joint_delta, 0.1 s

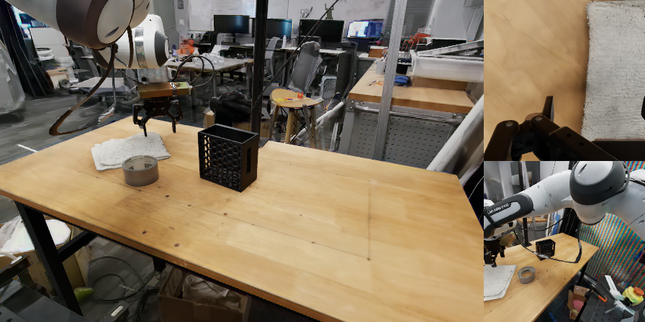R joints -4 59 35 -69 -35 118 -18, 714 242 45, -1 0 -100, -78 62 1, 88. Camera 49 -367 393, 81 38 -45, 44 -90 2

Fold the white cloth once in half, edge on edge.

R500499500498499501500497
